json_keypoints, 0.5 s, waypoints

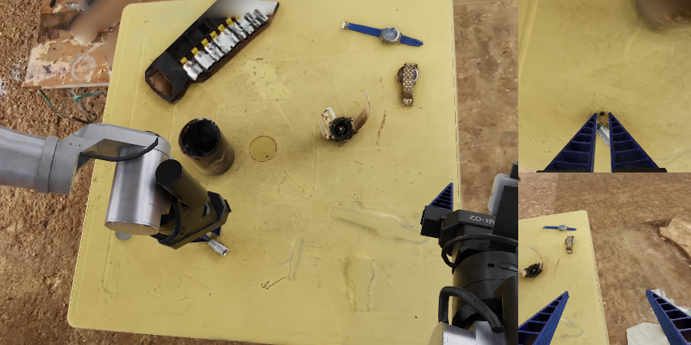R 440 -203 166, 80 16 -57, 18 -98 -2, 103. L 260 190 12, 0 0 -100, 77 -64 0, 17. Camera 209 -135 857, 20 32 -93, 40 -89 -22
{"right": {"points": [343.3, -221.8, 234.8, 428.9, -142.3, 167.3, 450.8, -263.7, 164.9]}, "left": {"points": [259.7, 189.9, 132.3, 273.9, 177.8, 12.3, 245.6, 201.5, 12.2]}}

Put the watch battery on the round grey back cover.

{"left": {"points": [259.0, 190.3, 131.3, 266.7, 183.7, 11.3, 251.3, 196.5, 11.3]}}
